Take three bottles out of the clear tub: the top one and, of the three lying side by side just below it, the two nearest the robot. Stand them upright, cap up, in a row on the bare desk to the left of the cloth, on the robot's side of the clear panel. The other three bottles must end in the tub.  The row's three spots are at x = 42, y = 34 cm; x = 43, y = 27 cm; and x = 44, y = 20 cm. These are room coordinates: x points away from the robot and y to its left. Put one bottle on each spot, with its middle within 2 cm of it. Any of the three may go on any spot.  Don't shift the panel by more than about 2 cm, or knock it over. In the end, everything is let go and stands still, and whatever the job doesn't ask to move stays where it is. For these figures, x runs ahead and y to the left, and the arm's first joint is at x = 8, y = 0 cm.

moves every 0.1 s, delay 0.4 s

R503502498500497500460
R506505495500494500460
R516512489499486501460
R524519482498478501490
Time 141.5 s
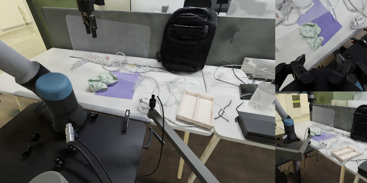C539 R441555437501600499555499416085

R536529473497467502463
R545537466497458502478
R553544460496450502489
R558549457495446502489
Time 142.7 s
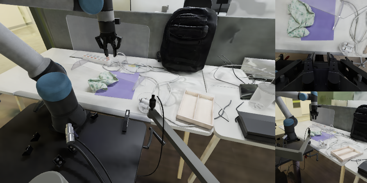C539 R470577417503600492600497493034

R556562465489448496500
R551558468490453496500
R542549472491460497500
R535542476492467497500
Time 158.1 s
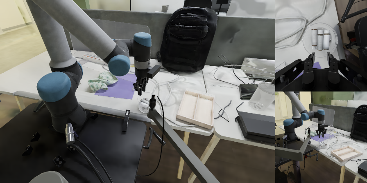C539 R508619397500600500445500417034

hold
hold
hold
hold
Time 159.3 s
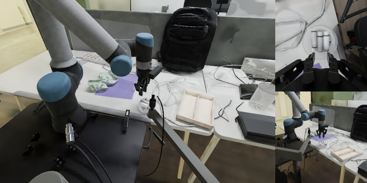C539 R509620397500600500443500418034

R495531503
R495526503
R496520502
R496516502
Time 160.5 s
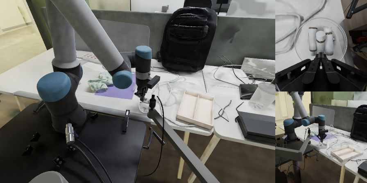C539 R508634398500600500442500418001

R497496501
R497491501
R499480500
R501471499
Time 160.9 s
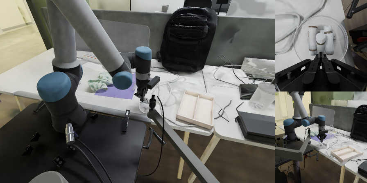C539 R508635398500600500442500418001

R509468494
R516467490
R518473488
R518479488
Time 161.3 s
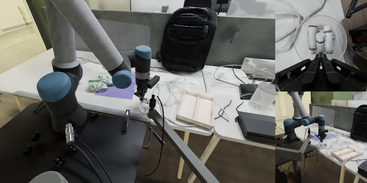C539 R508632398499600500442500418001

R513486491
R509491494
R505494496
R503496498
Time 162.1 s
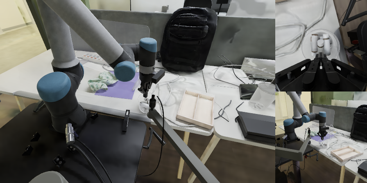C539 R513624395499600500443500418001

hold
R503501498499500500532
R507502495499500500532
R513504492499500500532
R518507488500500500532
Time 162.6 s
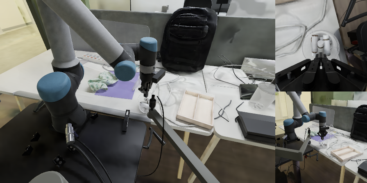C539 R513623395500600500443500418001

R518512488500500500519
R516516490
R511519493
R507521496
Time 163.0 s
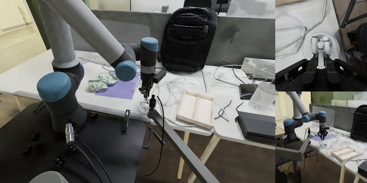C539 R515624393500600500443500418029

R504520498
R502519499
R500514499
R498510499
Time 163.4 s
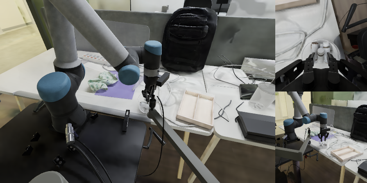C539 R519627391500600500443500418033

R497507500
R497505500
R497504500
R497503500
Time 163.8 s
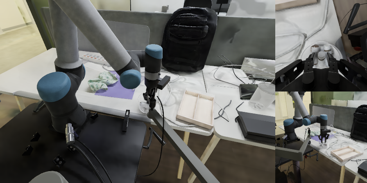C539 R520630391501600500443500418033

R497503500
R498502500
hold
hold
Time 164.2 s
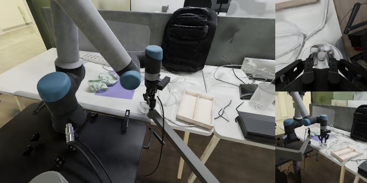C539 R520631391500600500443500418033

hold
hold
hold
R501499500500500500467
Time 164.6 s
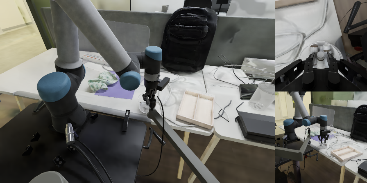C539 R519632391500600500443500418033

R501500500500500500467
R501500500500500500467
hold
R500500500500500500480
R500500500500500500480
R500500500500500500480
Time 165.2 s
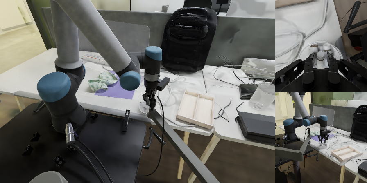C539 R519632391500600500443500418021

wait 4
R500494500
R500489500
R501472500
R502457499
R503437499
R503422499
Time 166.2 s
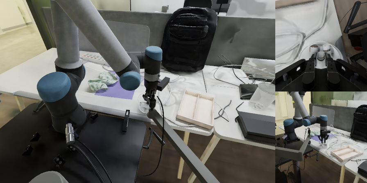C539 R519631391500600500443500418021

R492413504499500497490
R480409509498499495490
R454427521495497491490
R431446531493495488490
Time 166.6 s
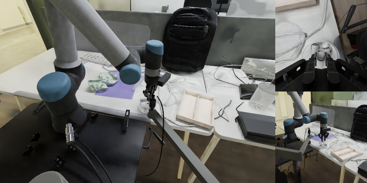C539 R519621391499600500443499418021

R412467540491494485490
R399482545490493483490
R392492547490493482490
R390497548490492481490
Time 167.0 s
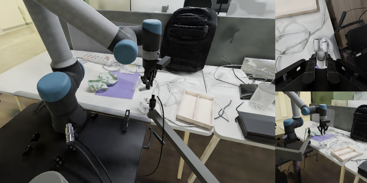C539 R513601394504600498444500417021

R388499548491492480490
R388500548491492480490
R388500547492492479490
R388499547492492479490
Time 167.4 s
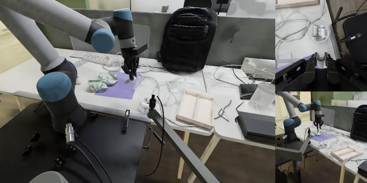C539 R493597404515598490448500415021

R388499547492492479490
R387499548493492479490
R387498549493492479490
R387498550493491478490
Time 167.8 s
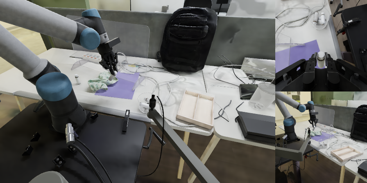C539 R463597418533593483454500411021

R387498550493491478490
R386498550493491478490
R386499550494491478490
R385499550494491479490
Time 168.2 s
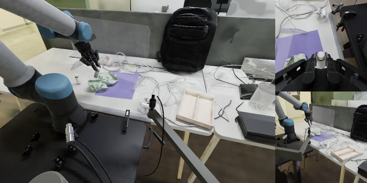C539 R436597430549585479460500408021

R387503549494492479490
R389507549494492480490
R403525542494493482490
R417542536495494485490
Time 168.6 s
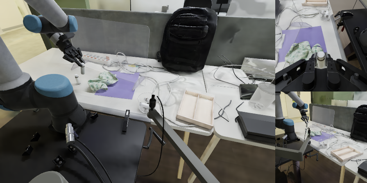C539 R410597443564573477466500406021

R440558525497495489490
R460568516498497493490
R477567508499498496490
R487562504
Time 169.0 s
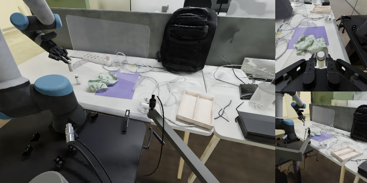C539 R388599454575562477471500404021

R493548502
R496537501
R498524500
R499514499
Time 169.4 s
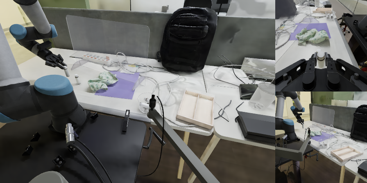C539 R377616459580556478474499403020

R499508499
R499504498
R499502498
R499501498
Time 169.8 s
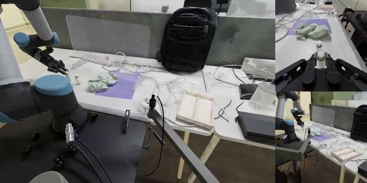C539 R376624460580556478474499403020

hold
hold
hold
hold
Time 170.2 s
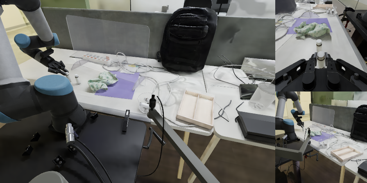C539 R376625459580556478474499403020

hold
hold
R500501501
R500503501
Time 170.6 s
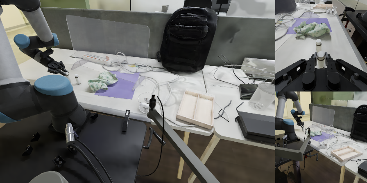C539 R376625459580556478475499403020

R500506500
R500508500501500499490
R500509500
R500508500
R500506500
R500504500
R500502500
hold
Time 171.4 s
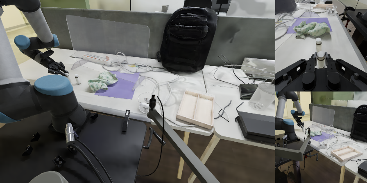C539 R375627459581555479475500403020

hold
hold
R500500500500500500514
R500500500500500500509
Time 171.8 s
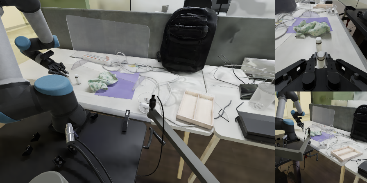C539 R375628459581555479475500403020

R500500500500500500509
R500500500500500500509
R500500500
R500500500
hold
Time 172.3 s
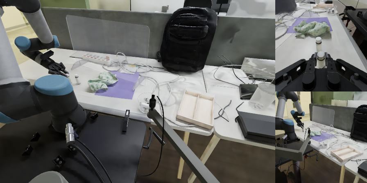C539 R375628459581555479475500403025

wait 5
R498495500
R497489500
R495473501
R492457502
R499439499501500503500
R506425494502501506500
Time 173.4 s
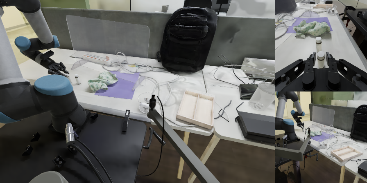C539 R375627459581555479475500403029

R533433483504503512500
R558446472506504517500
R581466461508506521500
R596482455509506524500
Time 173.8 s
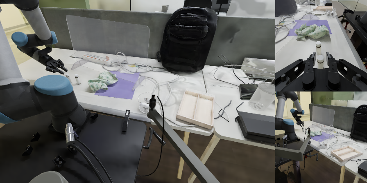C539 R375617459581555479475500403029

R604493451510507526500
R608499449511507527500
R609502448511507527500
R610504447511507527500
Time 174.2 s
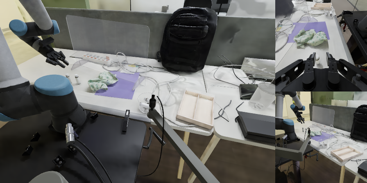C539 R389605452571567479471501404029

R610504447511506526500
R610505447511506526500
R609504448512506526500
R609504448511507526500
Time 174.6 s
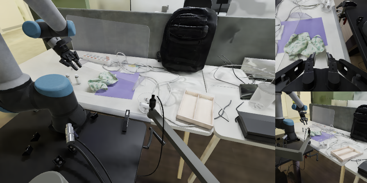C539 R415605439552583481465501406029

R609504448511507526500
R610503448511507526500
R611503448510507526500
R611503447509507527500
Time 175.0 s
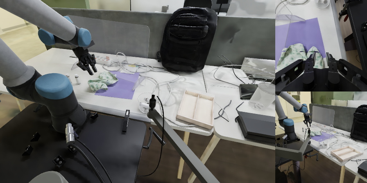C539 R441606426531594486459500409029

R612502447509507528500
R612501446508507528500
R609503448506506528500
R606505449505506527500
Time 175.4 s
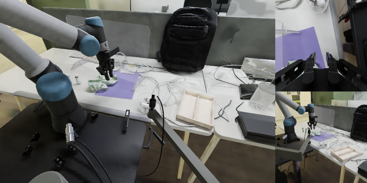C539 R464607416511599492454498411029

R594514456502504524500
R584523462499503521500
R567529470497501516500
R554532477495500513500
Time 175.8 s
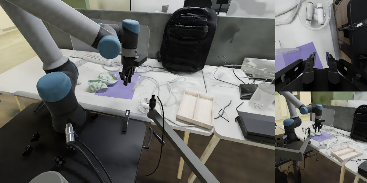C539 R493608402484599498451491414029

R539528484495499509500
R528523489495499506500
R518515493497499503500
R511509496
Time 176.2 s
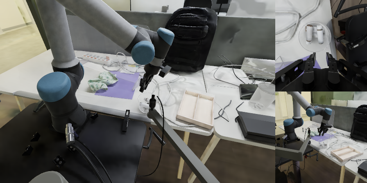C539 R512614393468595498451482415029

R506504498
R504501499
R503500499
R503499499
